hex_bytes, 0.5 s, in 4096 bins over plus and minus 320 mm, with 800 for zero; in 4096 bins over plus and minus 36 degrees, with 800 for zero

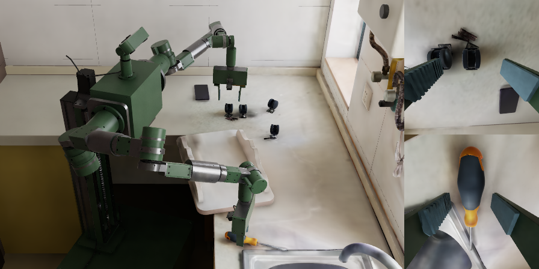R 135 1194 1143, 0 100 0, 29 0 96, 61. L 127 1132 1962, 0 100 0, -99 -1 12, 86. Camera 1226, 0 56 83, 100 0 0

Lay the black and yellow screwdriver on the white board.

8037FC82D7F27FC7F4CA2800800800800800800000
